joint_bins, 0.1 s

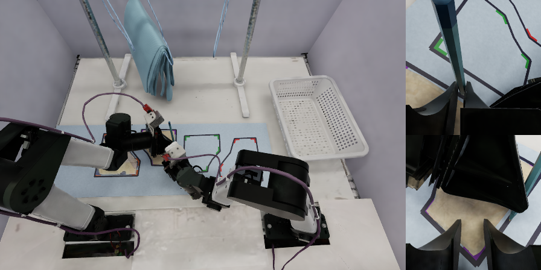R joints 71 123 42 65 30 9, 225 112 22, 73 63 -25, 65 -76 0, 24. L joints -16 98 23 43 50 2, 272 95 45, 32 -88 -34, -82 -44 37, 7. Camera -10 7 692, 44 -3 -90, -1 -100 3

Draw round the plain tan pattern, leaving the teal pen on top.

128 128 128 128 128 128 68 128 127 128 128 128 128 0
